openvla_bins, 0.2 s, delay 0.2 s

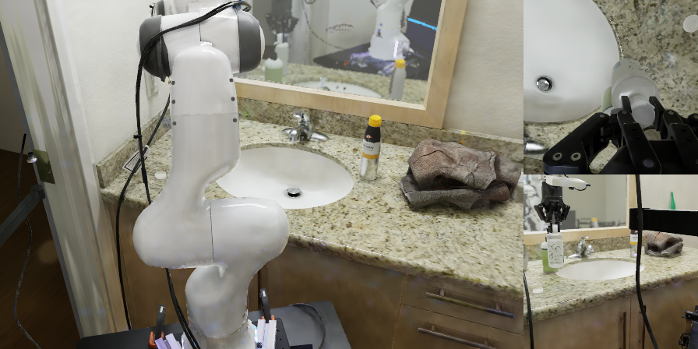R -156 -190 1522, 0 83 55, -99 -7 11, 27. Camera 845, 0 -84 -54

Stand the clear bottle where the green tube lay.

128 128 128 128 128 128 1
